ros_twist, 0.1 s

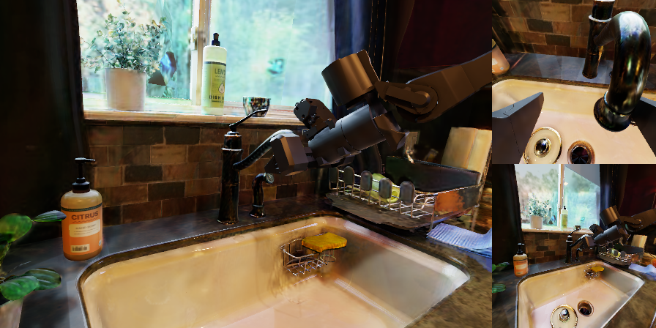R 552 220 200, 85 10 -52, 12 -99 1, 86. Camera 158 597 303, 80 -57 -19, -57 -82 7

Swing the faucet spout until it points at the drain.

twist: {linear: {x: -0.087, y: -0.043, z: 0.038}, angular: {x: -0.03, y: 0.01, z: 0.07}}
gripper: {position: 0.086}
